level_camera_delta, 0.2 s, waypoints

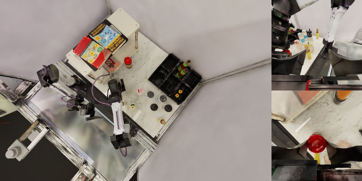R -154 896 145, -12 81 57, 98 0 20, 67. L -248 805 -52, 97 -17 -19, -19 2 -98, 86. Camera 1024, -1 99 13, 100 1 0

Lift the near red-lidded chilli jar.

R498400506504500501477 L500500500500501500499
